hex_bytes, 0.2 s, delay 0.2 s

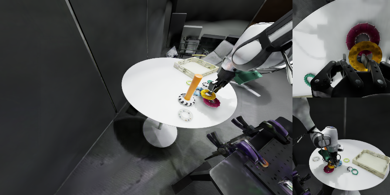R 439 385 419, 1 100 0, -94 1 -34, 46. Camera 437, 1 72 69, 100 -1 0

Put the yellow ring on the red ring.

80080581080080080078C
